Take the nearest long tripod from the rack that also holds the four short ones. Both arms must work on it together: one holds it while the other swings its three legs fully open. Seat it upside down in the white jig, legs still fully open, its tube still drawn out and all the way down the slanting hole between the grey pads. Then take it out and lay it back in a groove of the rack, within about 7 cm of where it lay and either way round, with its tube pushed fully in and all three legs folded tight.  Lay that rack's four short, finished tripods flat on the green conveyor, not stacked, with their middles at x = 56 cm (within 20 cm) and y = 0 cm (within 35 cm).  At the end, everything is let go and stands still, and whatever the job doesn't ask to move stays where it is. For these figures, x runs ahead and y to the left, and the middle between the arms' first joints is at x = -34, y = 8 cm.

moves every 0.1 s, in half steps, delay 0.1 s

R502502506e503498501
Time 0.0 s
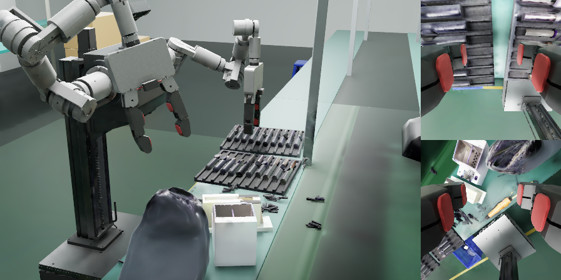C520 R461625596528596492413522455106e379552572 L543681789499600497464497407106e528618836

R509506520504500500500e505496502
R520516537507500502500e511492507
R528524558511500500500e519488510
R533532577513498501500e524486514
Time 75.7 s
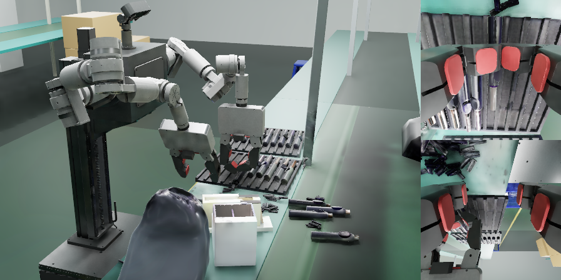C520 R485691683518584551406499534106e426576573 L525704709501600500407501536001e514620771

L500480500
L498488501
hold
hold
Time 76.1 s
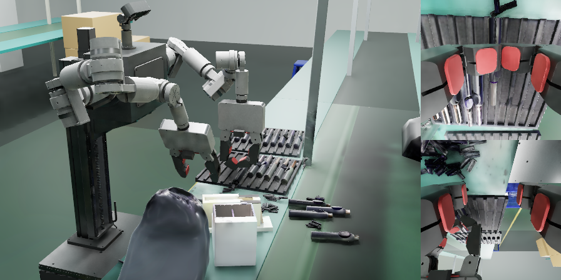C520 R485691683518584551406499534106e426576573 L526700709501600500407501536001e514617770

hold
hold
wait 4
L497500497500500500540
L492498496500502500540
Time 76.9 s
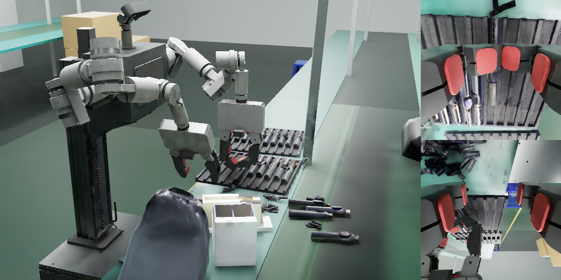C520 R485691683518584551406499534106e426576573 L525700709500600500407500536008e514617770

L495500498500502500526
L499504498
L500508500500500500509
L500508500
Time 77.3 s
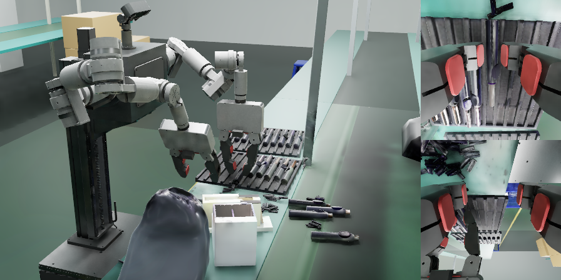C520 R485691683518584551406499534106e426576573 L524700709500600500407500537044e514618770

L500508500
L500508500500500500512
L500508500
L500506500
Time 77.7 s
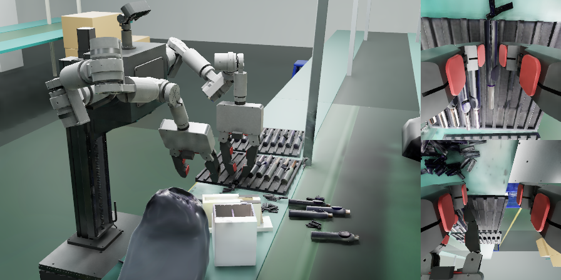C520 R485691683518584551406499534106e426576573 L523702708500600500407500537036e513619770

L500506500500500500510
L500506500
L502504499500500500506
L500504500500500500505
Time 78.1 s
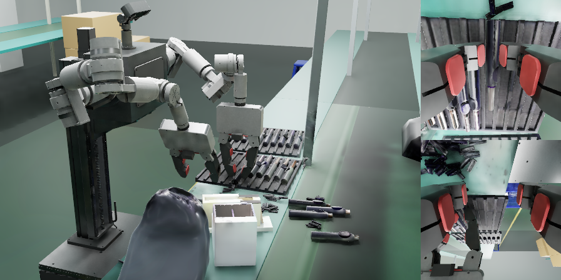C520 R485691683518584551406499534106e426576573 L523703708500600500407500537039e513619770

L500504500
L500504500500500500511
L502504499
L500504500
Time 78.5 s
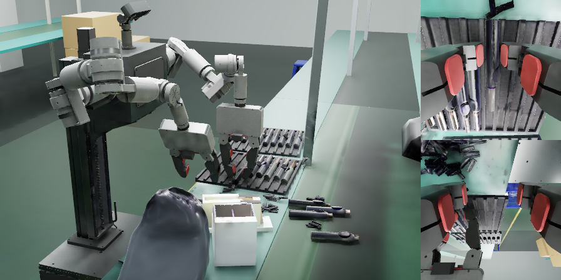C520 R485691683518584551406499534106e426576573 L523704708500600500407500537036e513620770

L500504500500500500508
L500504500
L500504500
L500504500
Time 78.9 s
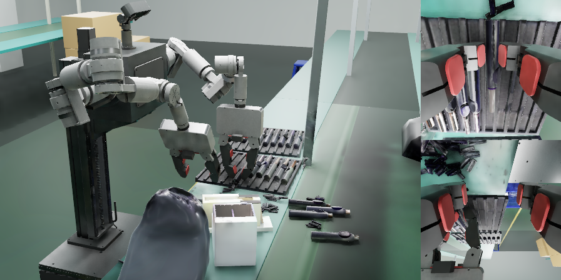C520 R485691683518584551406499534106e426576573 L523705708500600500407500537034e513620770

L500504500500500500509
hold
hold
hold
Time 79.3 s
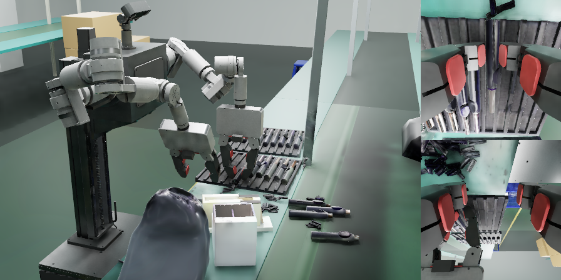C520 R485691683518584551406499534106e426576573 L524705708500600500407500537036e513621771

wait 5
L500502500500500500493
L500502500500500500493
hold
hold
L500502500500500500496
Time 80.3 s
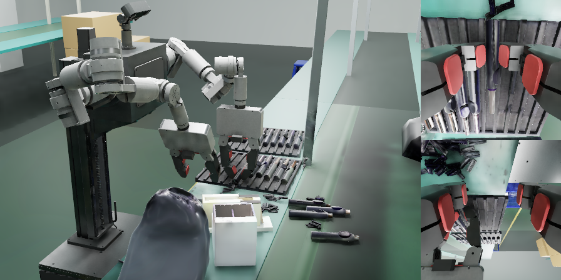C520 R485691683518584551406499534106e426576573 L523705708500600500407500537025e513621771

hold
L502500499500500500495
hold
L500500500500500500514
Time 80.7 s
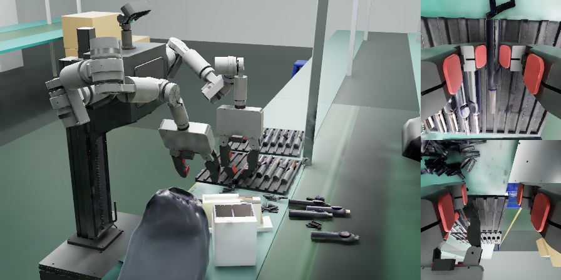C520 R485691683518584551406499534106e426576573 L524705708500600500407500537019e513621771

L500500500500500500512
hold
L500500500500500500507
L500500500500500500516
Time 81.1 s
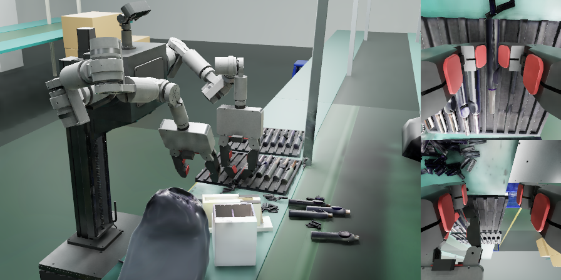C520 R485691683518584551406499534106e426576573 L524705708500600500407500537020e513621771

L500500500500500500508
hold
hold
L500502500500500500509
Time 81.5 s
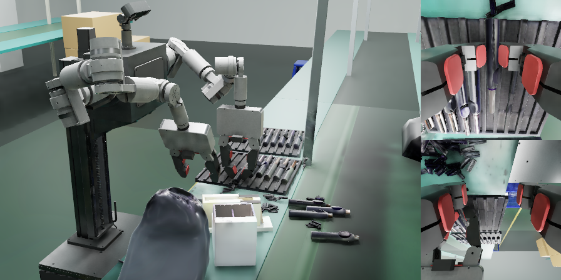C520 R485691683518584551406499534106e426576573 L524705708500600500407500537022e513621771

hold
hold
L500500500500500500511
hold
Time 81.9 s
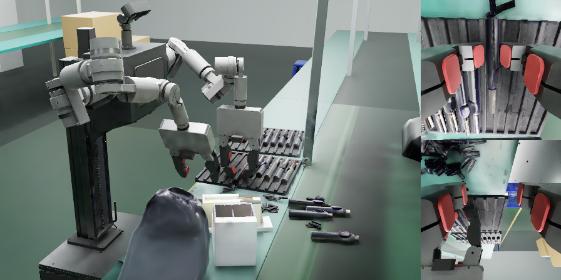C520 R485691683518584551406499534106e426576573 L524705708500600500407500537025e513621771

hold
L500500500500500500514
hold
hold
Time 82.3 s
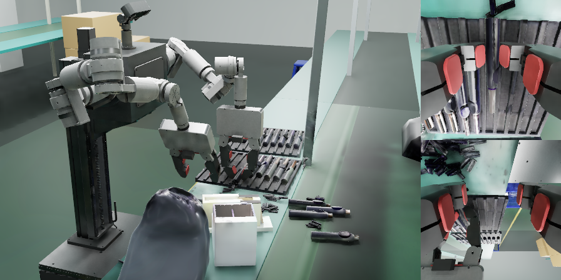C520 R485691683518584551406499534106e426576573 L524705708500600499407500537021e513621771

L500500500500500500514
L500500500500500500516
L504502505500500500508
L501498502500500500505
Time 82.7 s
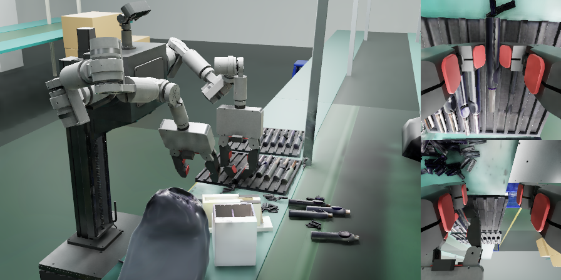C520 R485691683518584551406499534106e426576573 L524705708500600499407500537017e513621771

L500498500500500500508
L500500500500500500508
hold
hold
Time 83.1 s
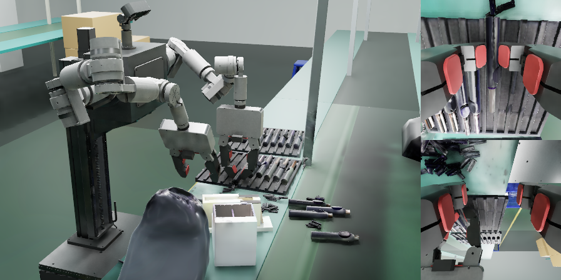C520 R485691683518584551406499534106e426576573 L524705708500600499407500537021e513621771

L500500500500500500508
hold
hold
L500500500500500500509
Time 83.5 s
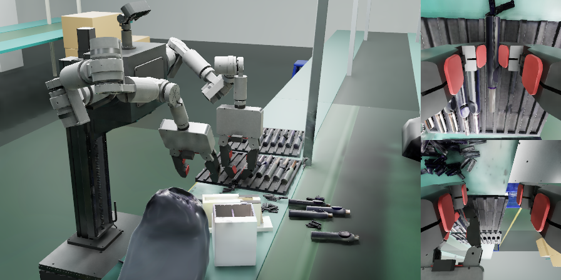C520 R485691683518584551406499534106e426576573 L523705708500600499407500537023e513621771

hold
hold
L500500500500500500510
hold
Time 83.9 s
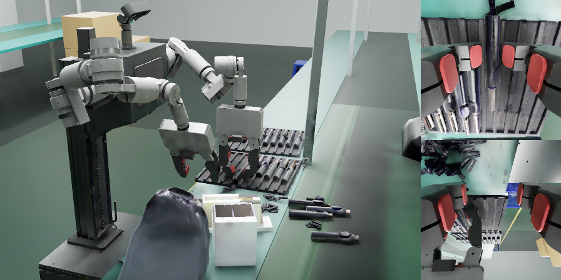C520 R485691683518584551406499534106e426576573 L523705708500600499407500537023e513621771

hold
L500500500500500500511
hold
hold
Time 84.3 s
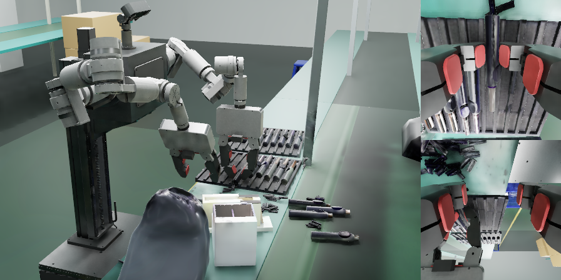C520 R485691683518584551406499534106e426576573 L523705708500600499407500537023e513621771

L500500500500500500511
hold
hold
L500500500500500500513
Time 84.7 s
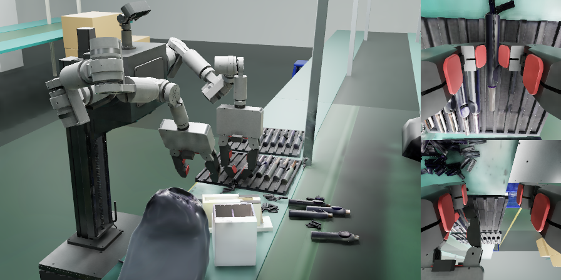C520 R485691683518584551406499534106e426576573 L523705708500600499407500537023e513621771

hold
hold
L500500500500500500514
L498500501500500500509
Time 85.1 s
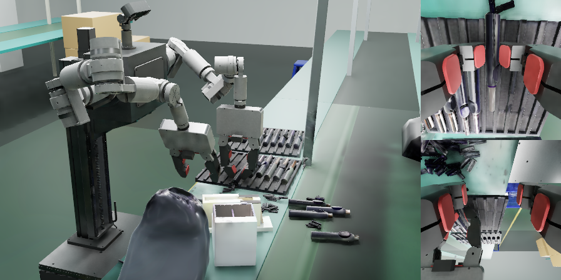C520 R485691683518584551406499534106e426576573 L523705708500600499407500537020e513621771

hold
L500500500500500500518
L500500500500500500518
L500500500500500500507
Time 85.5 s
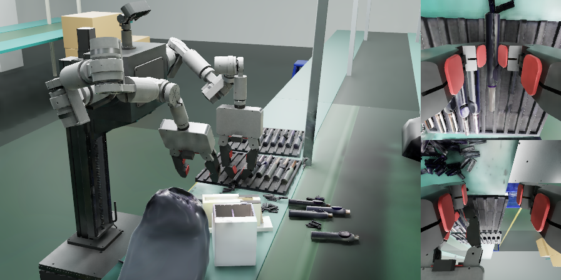C520 R485691683518584551406499534106e426576573 L523705708500600499407500537020e513621771

L500500500500500500512
L500500500500500500516
L500500500500500500508
hold
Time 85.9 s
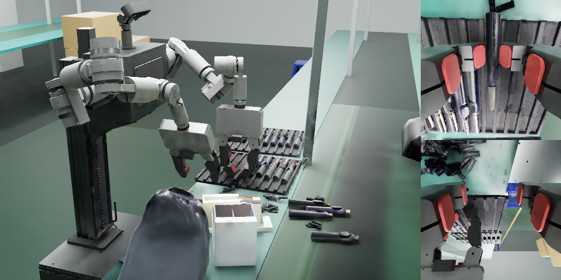C520 R485691683518584551406499534106e426576573 L523705708500600499407500537016e513621771

L500500500500500500508
L500500500500500500509
hold
hold
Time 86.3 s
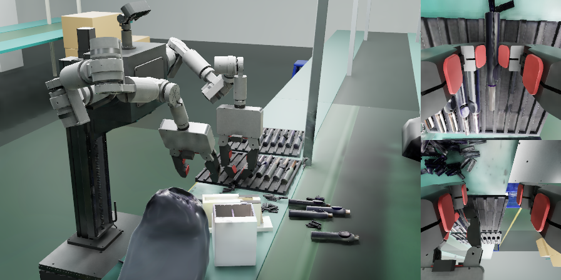C520 R485691683518584551406499534106e426576573 L523705708500600499407500537021e513621771

L500500500500500500510
hold
hold
L500500500500500500512
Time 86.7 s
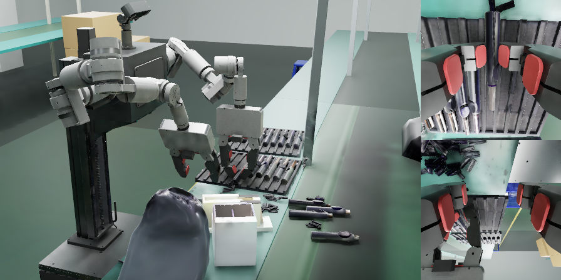C520 R485691683518584551406499534106e426576573 L523705708500600499407500537020e513621771

hold
hold
L500500500500500500514
hold
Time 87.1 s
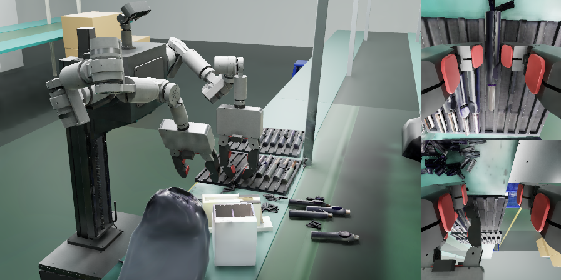C520 R485691683518584551406499534106e426576573 L523705708500600499407500537026e513621771

hold
L500500500500500500515
L500500500500500500510
hold
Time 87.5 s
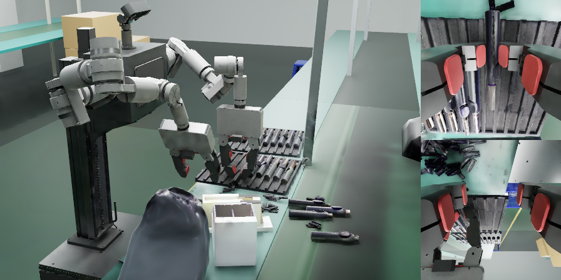C520 R485691683518584551406499534106e426576573 L523705708500600499407500537020e513621771

L500500500500500500518
L500500500500500500515
hold
L500500500500500500511
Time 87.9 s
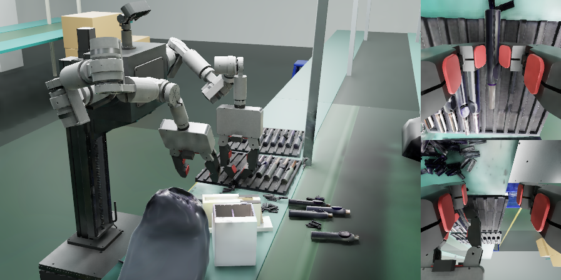C520 R485691683518584551406499534106e426576573 L523705708500600499407500537015e513621771

L500500500500500500517
L500500500500500500509
hold
hold
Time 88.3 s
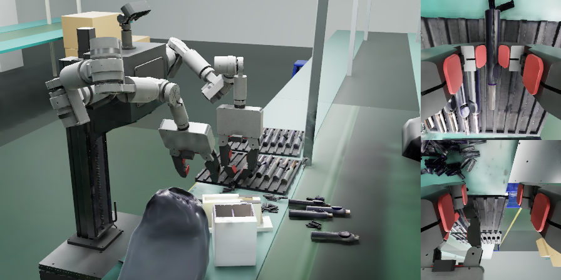C520 R485691683518584551406499534106e426576573 L523705708500600499407500537020e513621771

L500500500500500500509
hold
hold
L500500500500500500511
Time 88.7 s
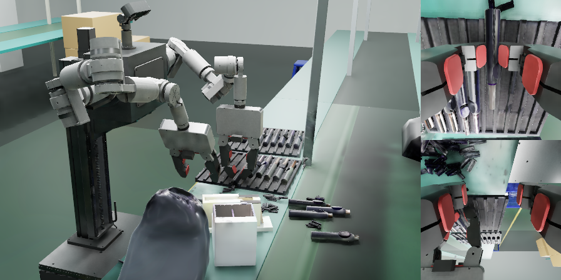C520 R485691683518584551406499534106e426576573 L523705708500600499407500537024e513621771

hold
hold
L500500500500500500512
hold
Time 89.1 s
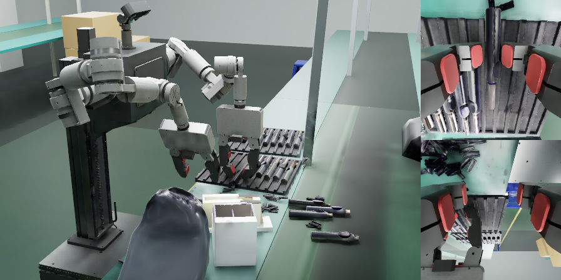C520 R485691683518584551406499534106e426576573 L523705708500600499407500537027e513621771

hold
L500500500500500500514
hold
hold
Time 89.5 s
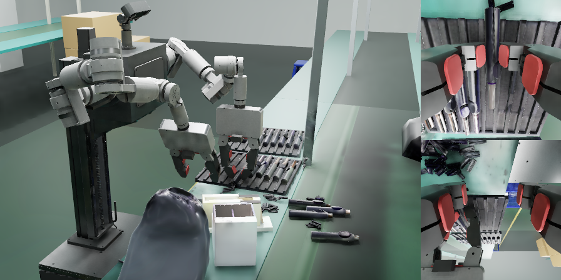C520 R485691683518584551406499534106e426576573 L523705708500600499407500537022e513621771

L500500500500500500515
L500500500500500500511
hold
L500500500500500500517
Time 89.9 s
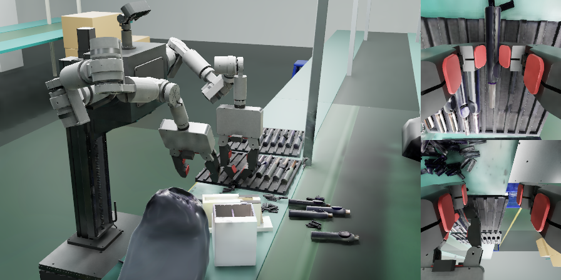C520 R485691683518584551406499534106e426576573 L523705708500600499407500537015e513621771

L500500500500500500518
L500500500500500500508
L500500500500500500506
L500500500500500500517
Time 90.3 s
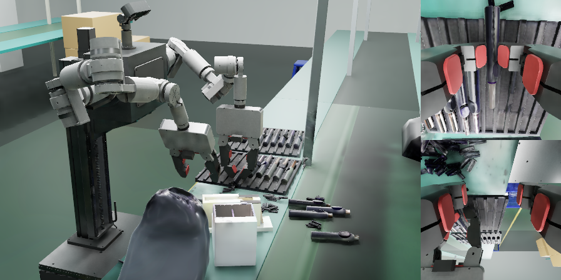C520 R485691683518584551406499534106e426576573 L523705708500600499407500537020e513621771

L500500500500500500508
hold
L500500500500500500507
L500500500500500500508
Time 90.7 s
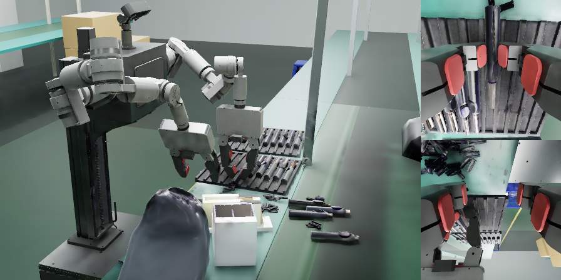C520 R485691683518584551406499534106e426576573 L523705708500600499407500537022e513621771

hold
hold
L500500500500500500509
hold
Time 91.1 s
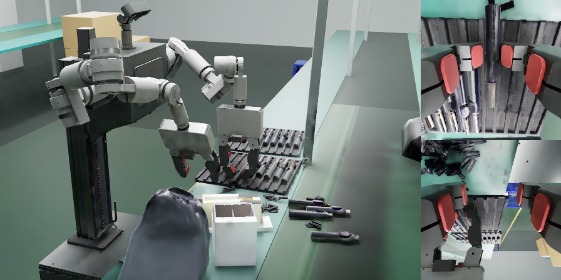C520 R485691683518584551406499534106e426576573 L523705708500600499407500537023e513621771

hold
L500500500500500500511
hold
hold
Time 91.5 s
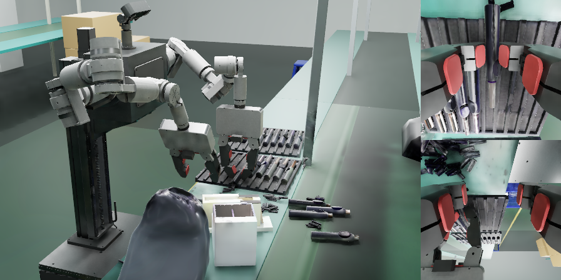C520 R485691683518584551406499534106e426576573 L523705708500600499407500537021e513621771

L500500500500500500514
L500500500500500500510
hold
L500500500500500500508
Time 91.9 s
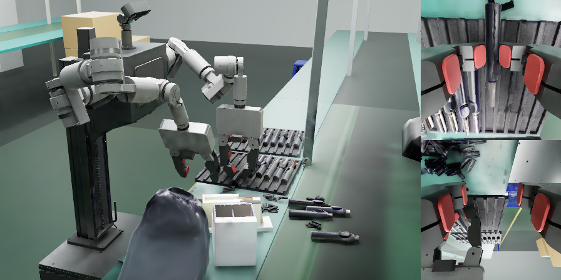C520 R485691683518584551406499534106e426576573 L523705708500600499407500537015e513621771

L500500500500500500517
L500500500500500500508
hold
hold
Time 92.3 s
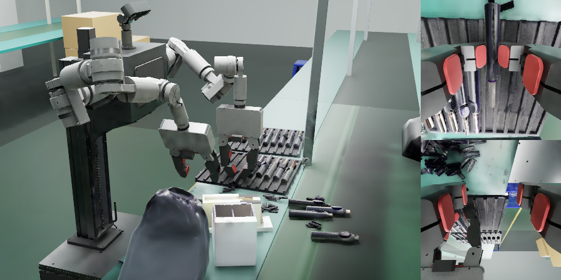C520 R485691683518584551406499534106e426576573 L523705708500600499407500537020e513621771

L500500500500500500509
hold
hold
L500500500500500500510
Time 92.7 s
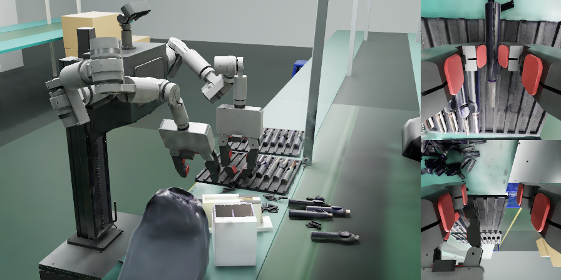C520 R485691683518584551406499534106e426576573 L523705708500600499407500537024e513621771

hold
hold
L500500500500500500513
hold
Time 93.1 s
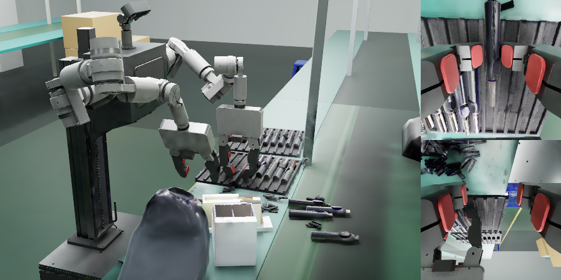C520 R485691683518584551406499534106e426576573 L523705708500600499407500537026e513621771

hold
L500500500500500500513
hold
hold
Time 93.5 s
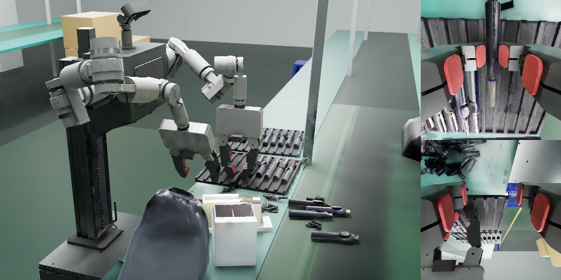C520 R485691683518584551406499534106e426576573 L523705708500600499407500537021e513621771

L500500500500500500516
L500500500500500500508
hold
L500500500500500500517
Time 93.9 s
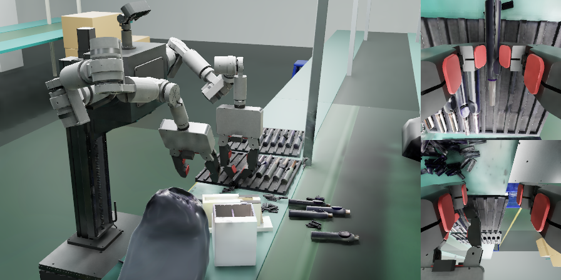C520 R485691683518584551406499534106e426576573 L523705708500600499407500537015e513621771

L502500499500500500514
L500500500500500500507
L500500500500500500509
L500500500500500500516
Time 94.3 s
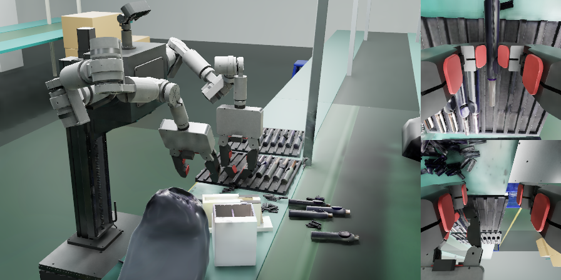C520 R485691683518584551406499534106e426576573 L523705708500600499407500537020e513621771

L500500500500500500508
L500500500500500500505
L501500502500500500516
L500500500500500500509
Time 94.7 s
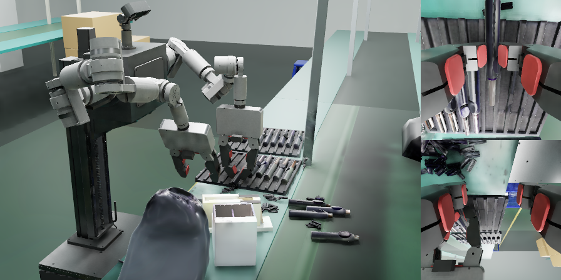C520 R485691683518584551406499534106e426576573 L523705708500600499407500537020e513621771

hold
L500500500500500500507
L500500500500500500507
hold
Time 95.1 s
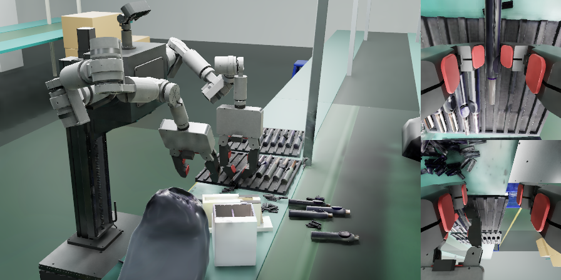C520 R485691683518584551406499534106e426576573 L523705708500600499407500537017e513621771

hold
L500500500500500500509
hold
hold
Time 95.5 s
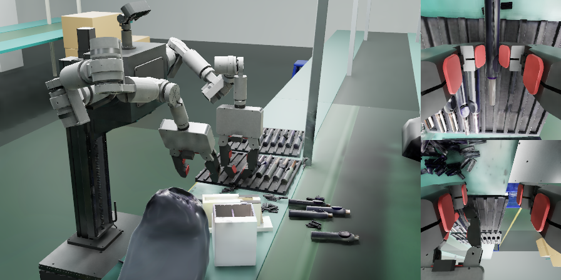C520 R485691683518584551406499534106e426576573 L523705708500600499407500537022e513621771

L500500500500500500510
hold
hold
L500500500500500500512
